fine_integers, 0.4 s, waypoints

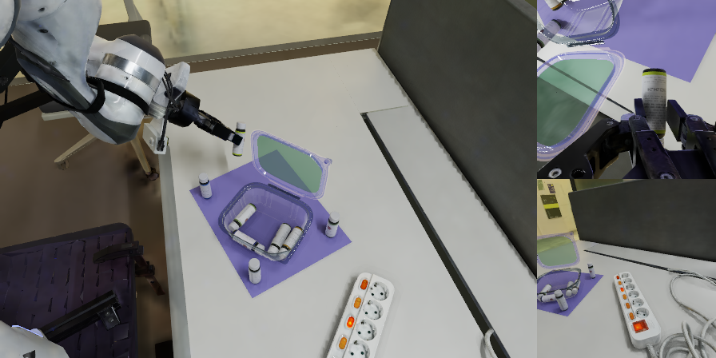R 428 399 147, 73 -14 -67, -23 87 -44, 23. Camera 358 -225 779, 15 60 -78, 97 -24 0
42808,39880,14748,-5082,22870,-4185,2282

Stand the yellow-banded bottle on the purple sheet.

49867,42876,11711,1400,20898,-4088,0
